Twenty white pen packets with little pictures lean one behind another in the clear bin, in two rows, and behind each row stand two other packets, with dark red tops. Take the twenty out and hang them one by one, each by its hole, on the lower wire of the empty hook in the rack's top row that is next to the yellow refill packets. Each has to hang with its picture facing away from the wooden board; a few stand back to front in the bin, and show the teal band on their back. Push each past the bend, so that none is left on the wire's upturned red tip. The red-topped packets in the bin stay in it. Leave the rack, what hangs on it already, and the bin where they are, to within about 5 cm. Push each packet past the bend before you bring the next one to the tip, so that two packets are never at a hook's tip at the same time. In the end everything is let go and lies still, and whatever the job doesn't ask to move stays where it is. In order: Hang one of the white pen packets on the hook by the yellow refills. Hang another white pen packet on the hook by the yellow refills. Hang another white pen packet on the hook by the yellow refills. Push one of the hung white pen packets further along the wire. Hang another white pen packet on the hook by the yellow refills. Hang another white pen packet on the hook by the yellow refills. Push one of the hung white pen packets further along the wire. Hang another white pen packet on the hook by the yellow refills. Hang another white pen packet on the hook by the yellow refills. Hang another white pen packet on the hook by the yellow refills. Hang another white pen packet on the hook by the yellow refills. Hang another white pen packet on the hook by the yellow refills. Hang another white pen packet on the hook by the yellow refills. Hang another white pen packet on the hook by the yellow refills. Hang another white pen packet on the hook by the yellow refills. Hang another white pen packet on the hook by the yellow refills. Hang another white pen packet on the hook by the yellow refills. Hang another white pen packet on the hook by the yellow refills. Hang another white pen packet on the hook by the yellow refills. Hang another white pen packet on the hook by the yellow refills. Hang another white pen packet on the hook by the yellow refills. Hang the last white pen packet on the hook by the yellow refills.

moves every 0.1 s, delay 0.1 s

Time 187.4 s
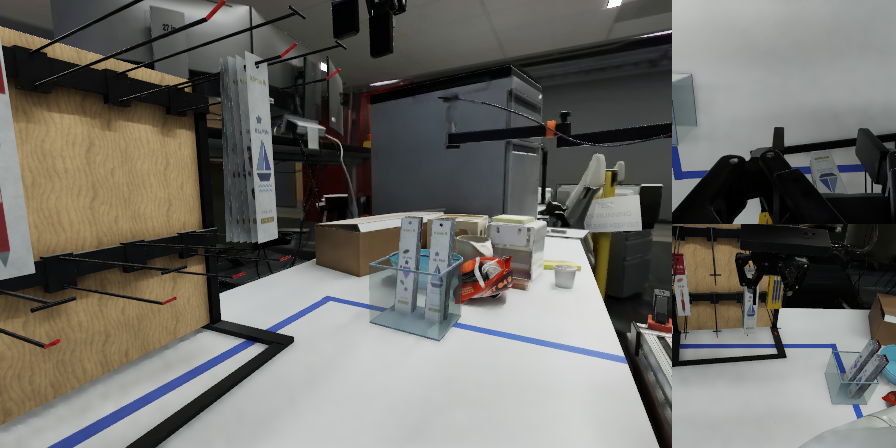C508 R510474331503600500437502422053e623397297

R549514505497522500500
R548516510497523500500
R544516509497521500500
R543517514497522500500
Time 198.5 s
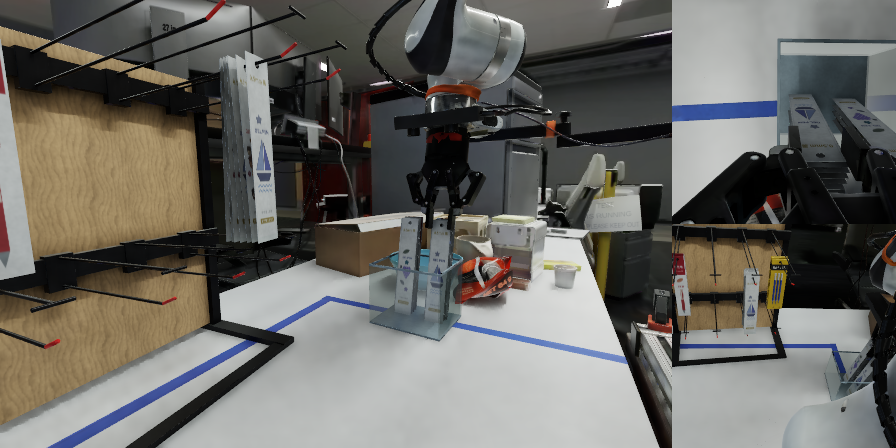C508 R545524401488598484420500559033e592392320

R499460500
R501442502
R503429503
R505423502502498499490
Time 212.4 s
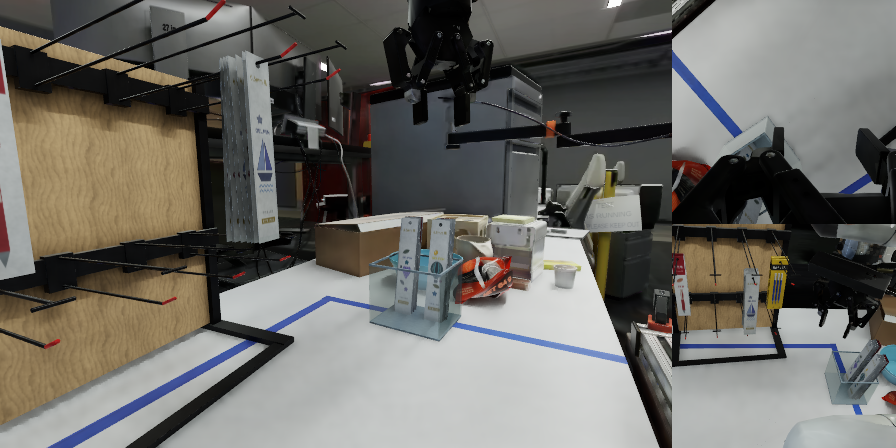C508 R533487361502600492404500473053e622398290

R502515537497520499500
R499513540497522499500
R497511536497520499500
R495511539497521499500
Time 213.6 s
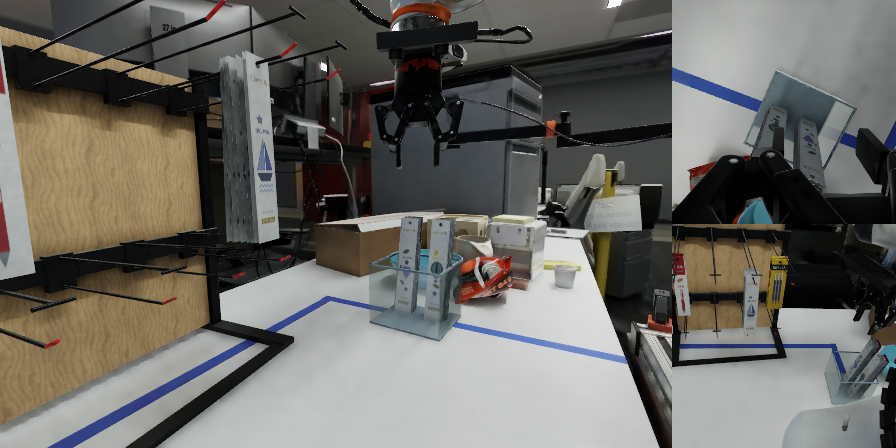C508 R533499395497599488404500527053e598391310

R491523532496522502500
R492526529496521502500
R493526525496521502500
R495526519496517502500
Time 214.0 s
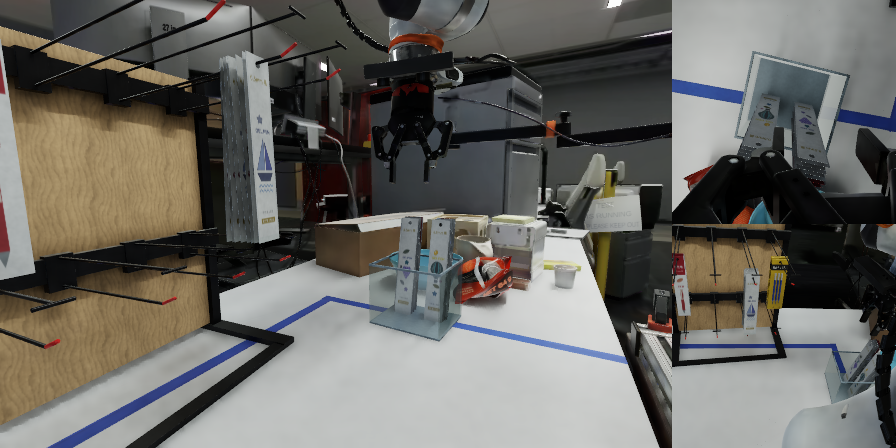C508 R532506405493599487410500544053e591392318

R496523513496514501500
R496519508497511501500
R496515505498510501500
R495511503498509502500
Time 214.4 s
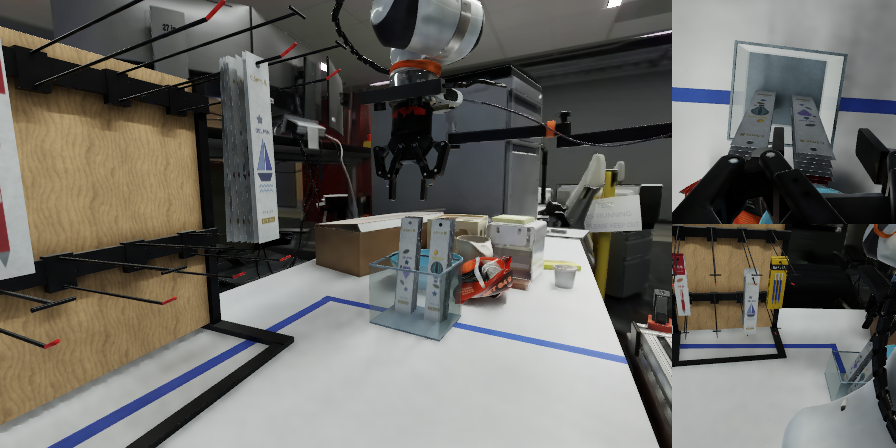C508 R532514409492599486414501552053e587393323

R496509502498508502500
R496508501498507502500
R497507501498507502500
R497508501498507502500
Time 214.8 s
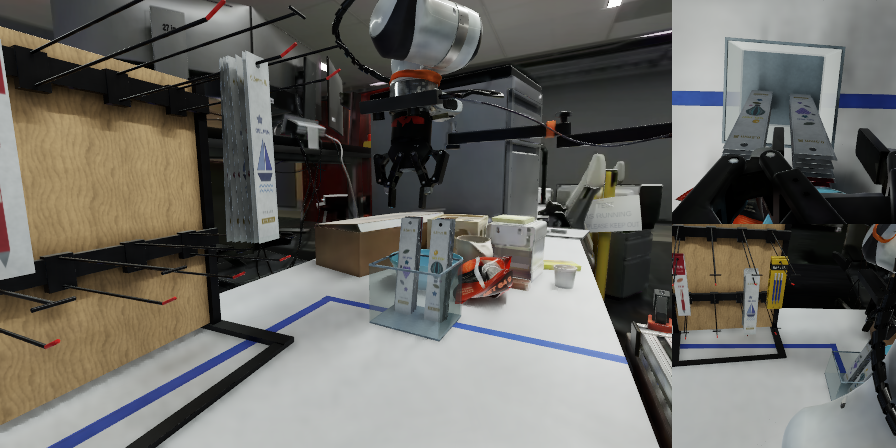C508 R532517410491599486416500555053e585393325

R497506500498507502500
R497504499498506502500
R496501498498505501500
R496499498498504501500
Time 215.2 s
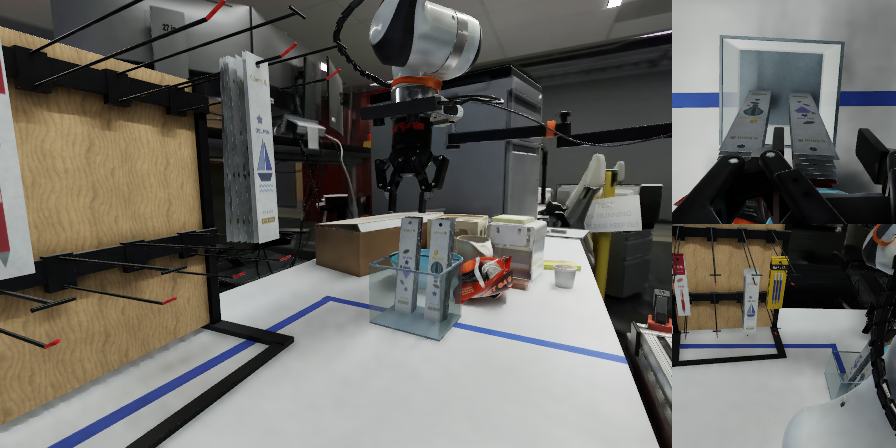C508 R533518411491599486417500556053e584394326

R496498498498504501500
R496498498498504501500
R496499497499503501500
R498499497
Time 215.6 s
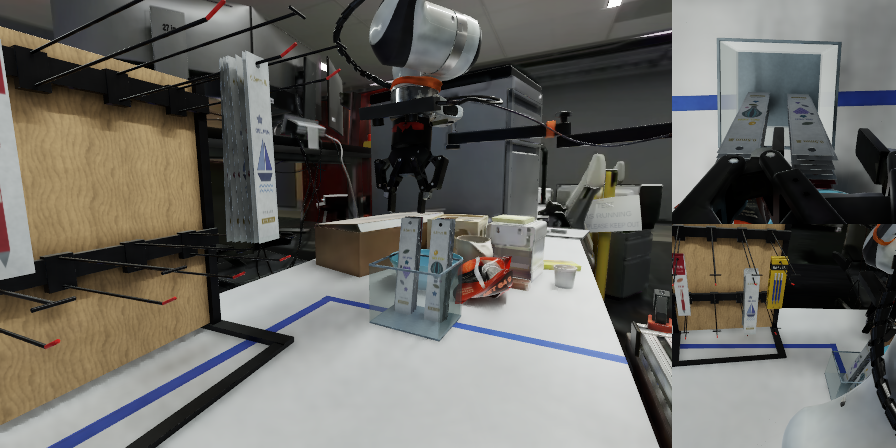C508 R532518411490598486419500559053e584394327

R498499497
R499500497
R499500498
R500500498
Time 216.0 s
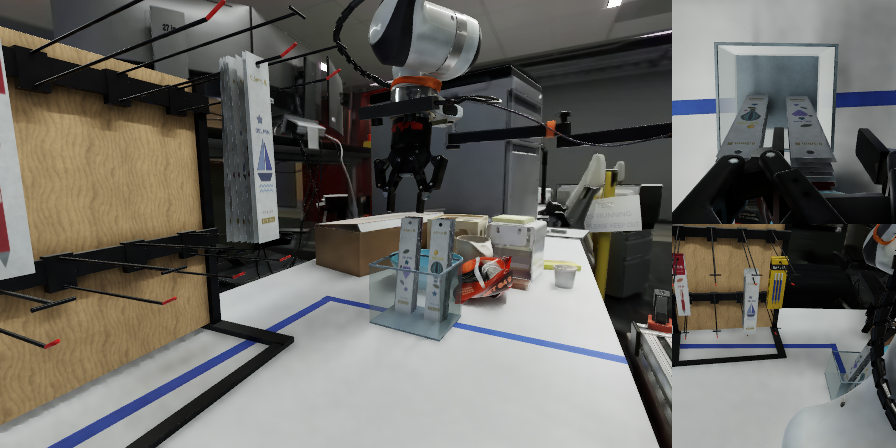C508 R531518411489598485419500559053e584394327

hold
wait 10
R502505499
R502509499
R502512499
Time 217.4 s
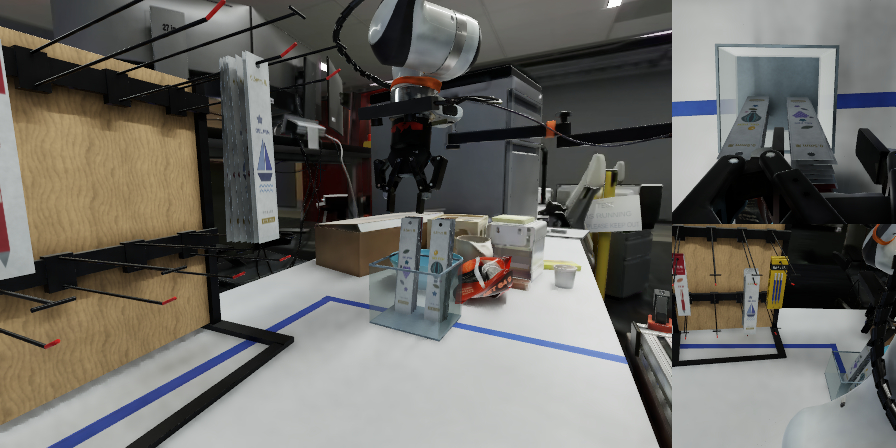C508 R532519410490598485419501559053e584394327

R501510501
R501510504
R501510507
R501511508
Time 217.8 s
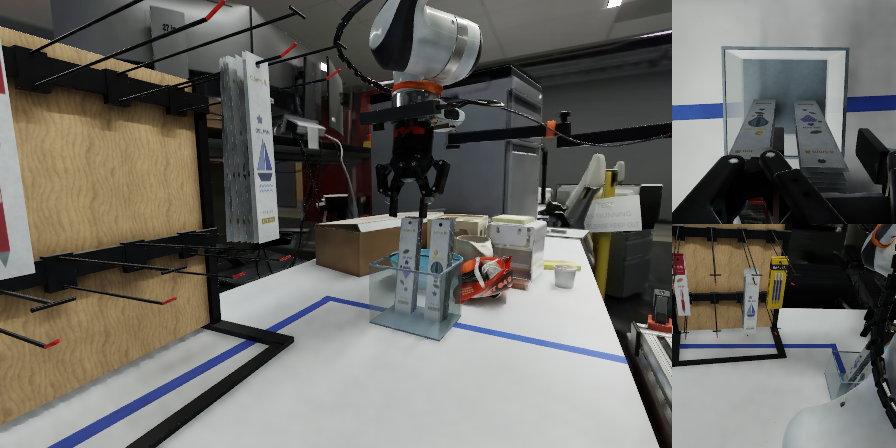C508 R533521409490598483420502560053e583394327

R501513509502500502500
R501512509
R500509509
R500507508
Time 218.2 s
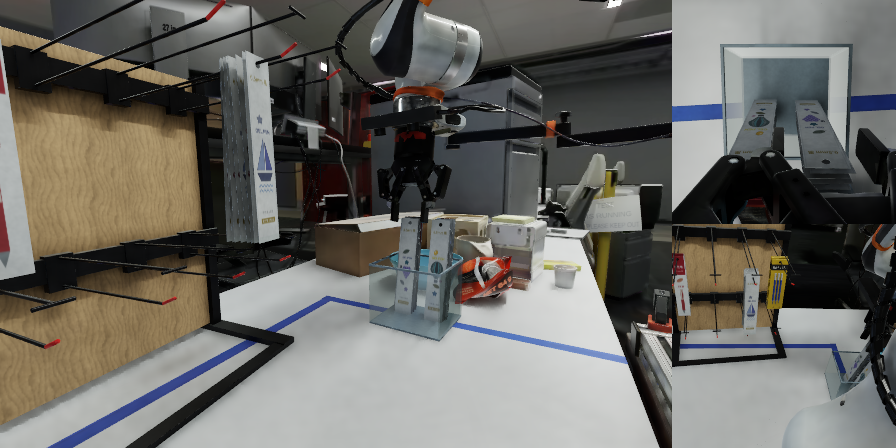C508 R533523409490598483420502560053e582394328

R499504508502499501500
R499503508502499501500
R499503508503499501500
R499503507
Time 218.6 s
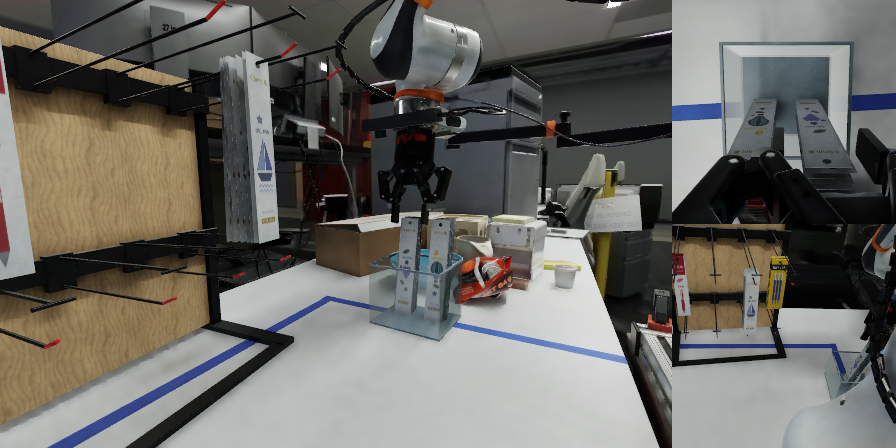C508 R533524410490598483420502560053e582395329

R500503505
R500502502
hold
hold
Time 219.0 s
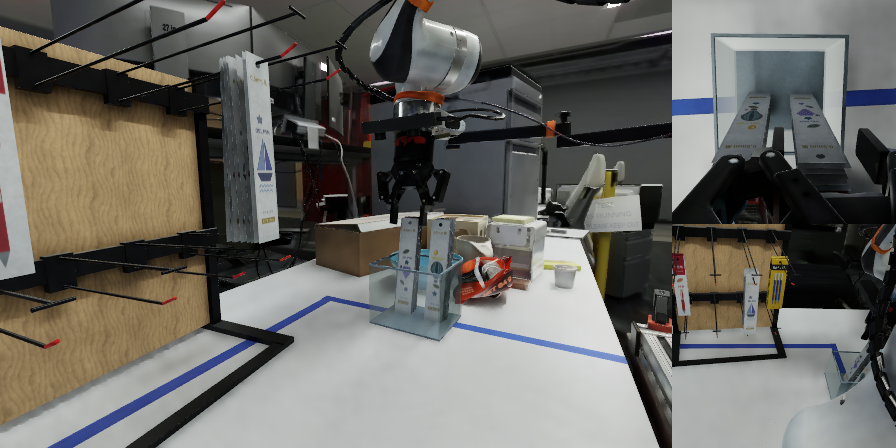C508 R533524411489598485420500560053e582395329

hold
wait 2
R500500499500500500460
R500500499500500500460
R500500499500500500460
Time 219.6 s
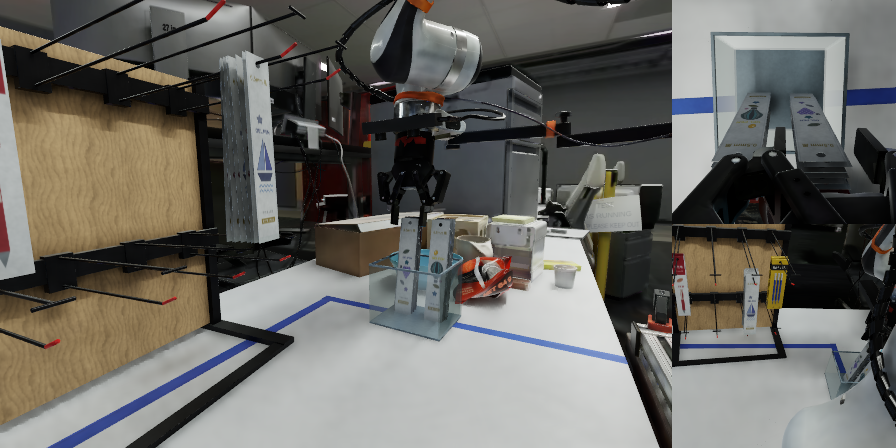C508 R533524411489598485420500560041e582395330

R500500499500500500460
R500500499500500500467
R500500499500500500467
R500500499500500500467
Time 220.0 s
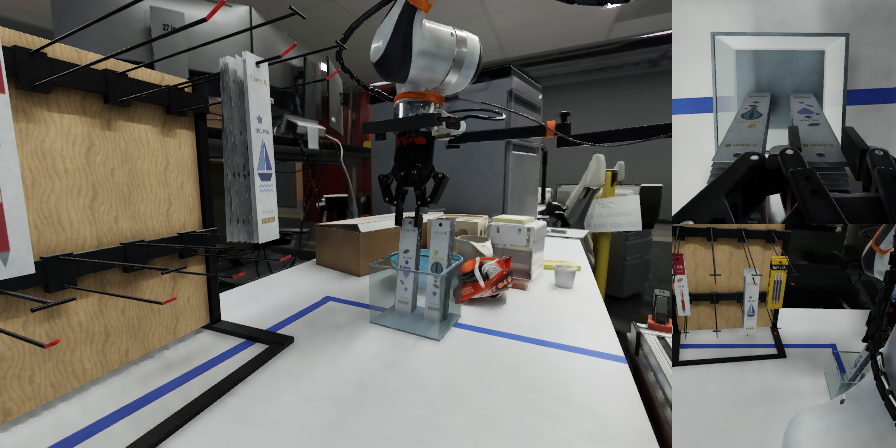C508 R533524411489598485420500560033e582395329

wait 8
R500494499
R500488499
R500474499
R501461498
R503442498
R505429500
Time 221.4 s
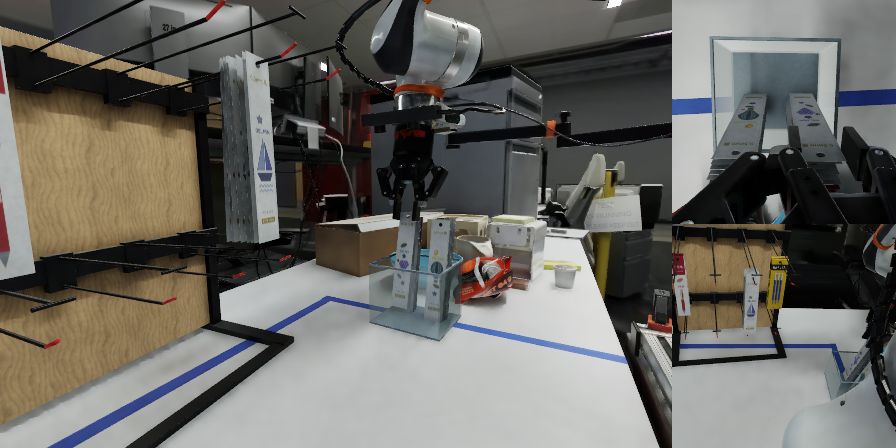C508 R532518411487598486419498559033e585394326

R506421500499499498490
R508420499499498497490
R510431491500491496490
R512442485501484495490
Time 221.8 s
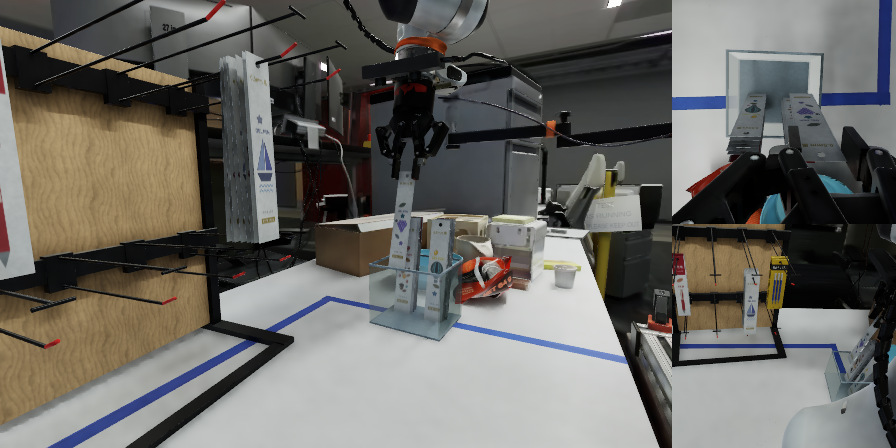C508 R532497410487598486417497556033e592392318

R512456476502478495490
R512465469502475495490
R512473463502474495490
R514479458502473496490
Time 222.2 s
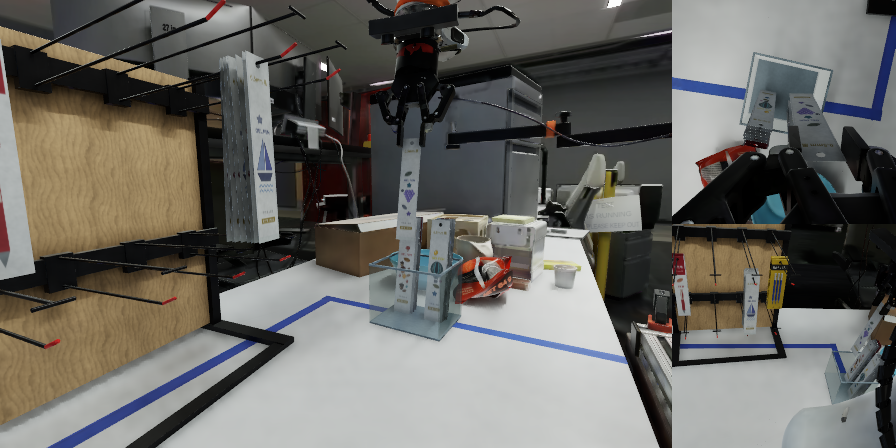C508 R533486403492599486407497536033e598391311

R515483455502473496490
R516485453503473497490
R514485452503473497490
R512485452503473498490
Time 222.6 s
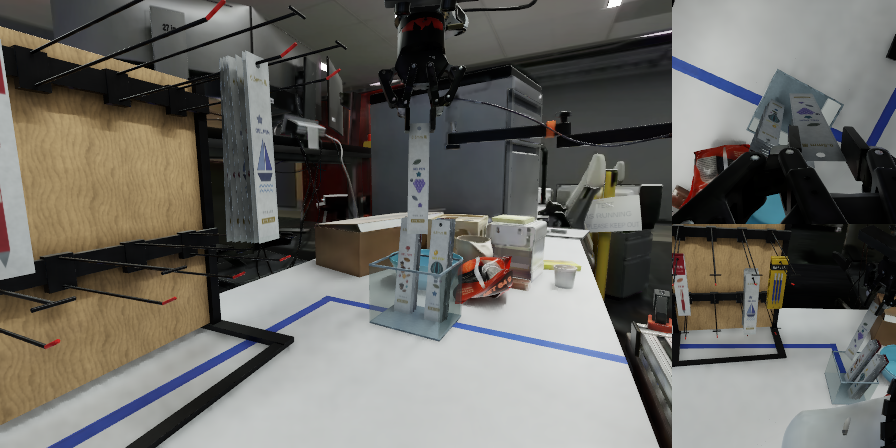C508 R534482392497599487401498513033e604392304

R508485453504473498490
R506485454504473498490
R502486455504473498490
R499486456504473498490
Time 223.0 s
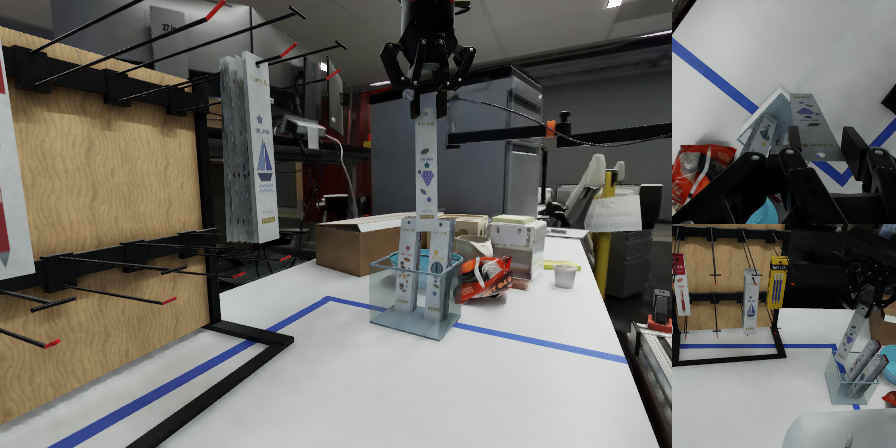C508 R533479376500599490402498482033e614395296

R495487459504473499490
R493487461504473499490
R490487463503473499490
R487487464503473499490
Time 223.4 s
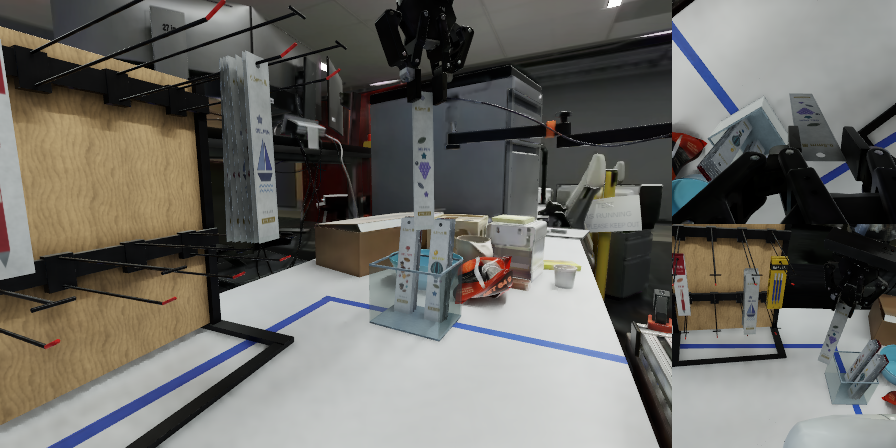C508 R529477364501600493409498459033e620397292

R484488465503473499490
R482488466503473499490
R481488466503473500490
R480488467502473500490
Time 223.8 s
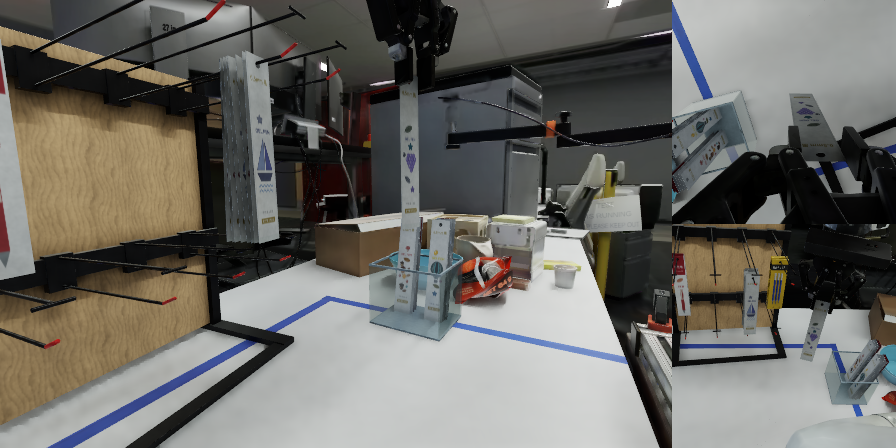C508 R521474352501600497426499433033e624399293

R478489467502473501490
R476489467501473501490
R473489465501479501490
R470489466500485502490
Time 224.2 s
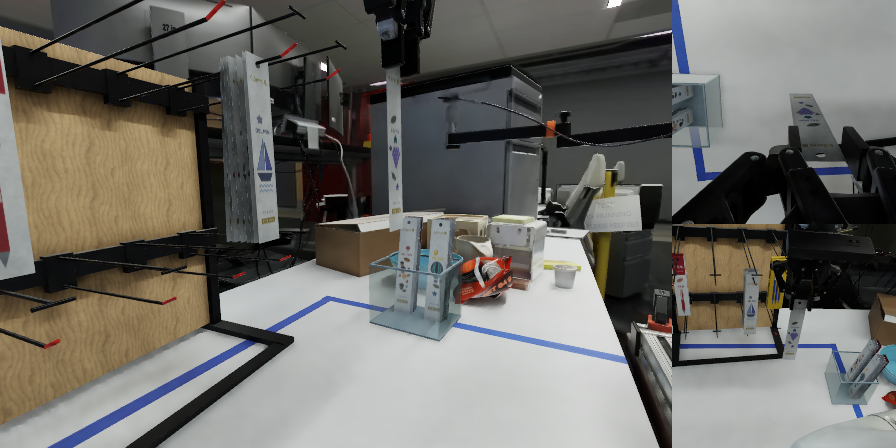C508 R515474341501600500446501416033e626399296

R470490469500490502490
R476491481500494501490
R475492488
R474493493
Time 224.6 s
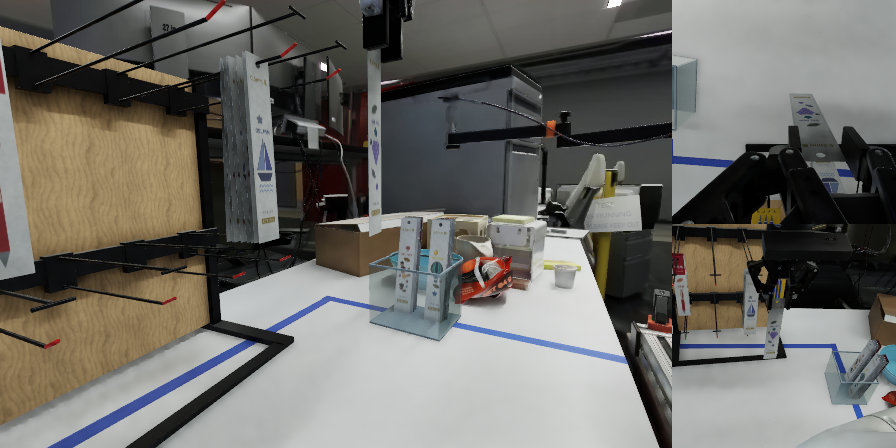C508 R510473332499600501454501411033e625398297

R472493495
R473493495
R475493496
R477493496
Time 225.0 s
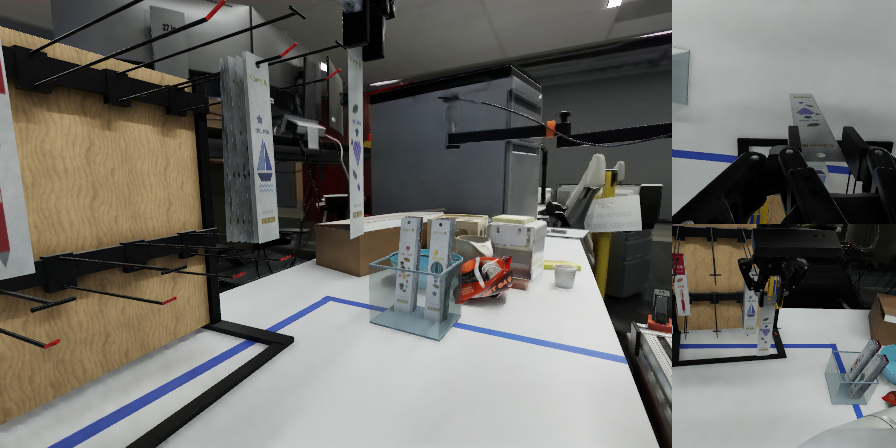C508 R505473331499600501455501411033e622397298

R479493496
R480493496
R480493496
R482493496
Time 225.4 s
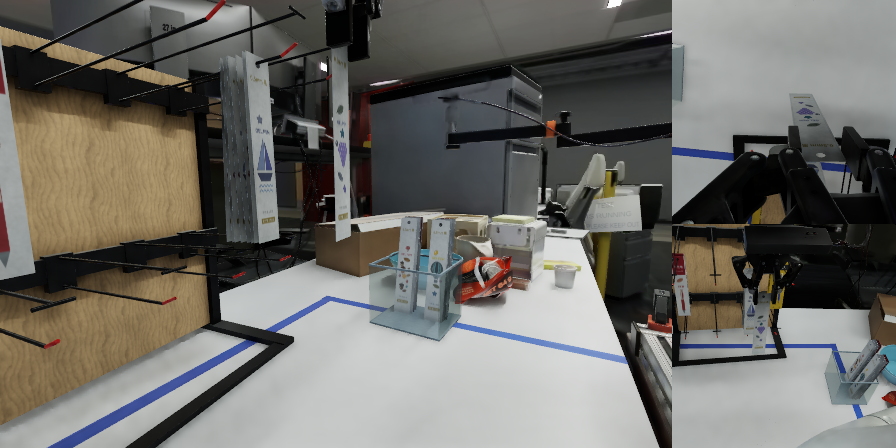C508 R502474330500600501455501411033e619396299

R485493498
R487492499
R489492499
R489492499
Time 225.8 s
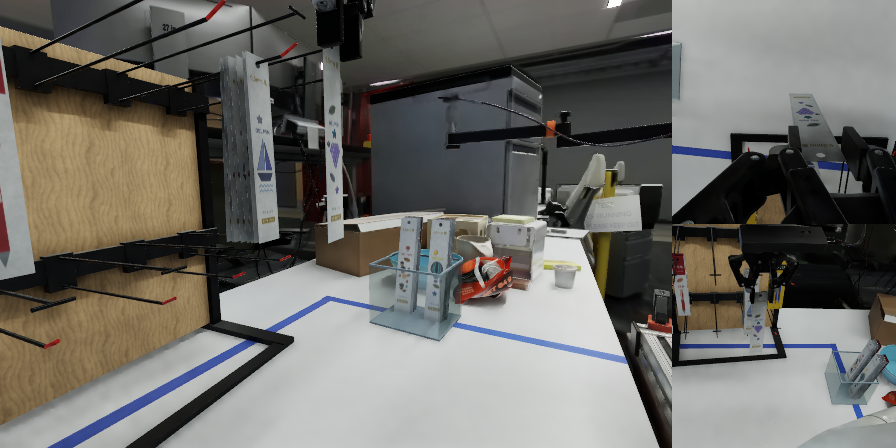C508 R501474329500600501455501411033e617395299

R490492499
R491494499
R495496500
R498498501
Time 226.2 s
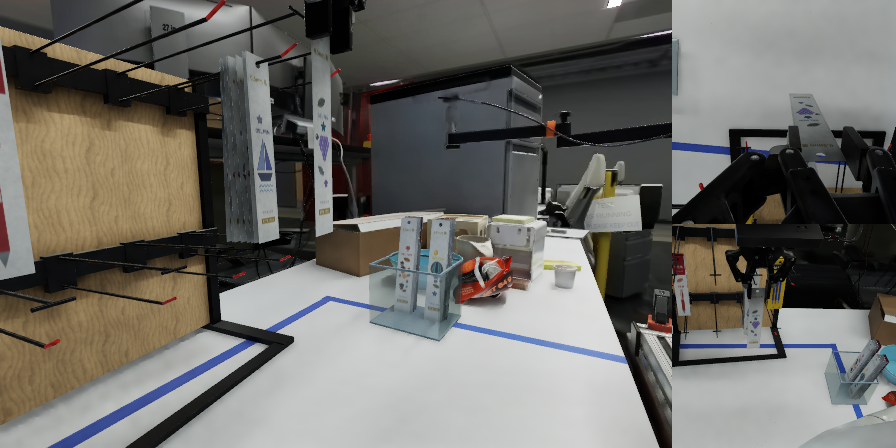C508 R498472329499600501454500411033e616395300

R502499501
R504500501
R505500500
R504499500
